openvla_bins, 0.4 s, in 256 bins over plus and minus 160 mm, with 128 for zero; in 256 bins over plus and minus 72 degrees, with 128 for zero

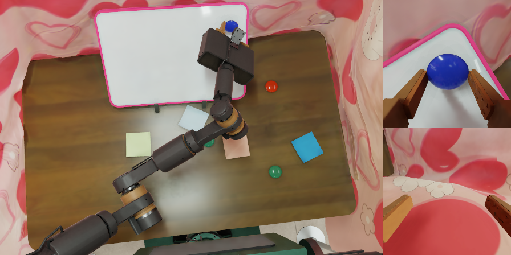R 392 -121 651, -10 -85 51, -8 -50 -86, 72. L 104 -261 980, 14 -80 58, 87 38 32, 39. Camera 1132, 0 -17 -98

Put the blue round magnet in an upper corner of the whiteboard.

128 128 128 128 128 128 255 127 125 131 128 128 128 125
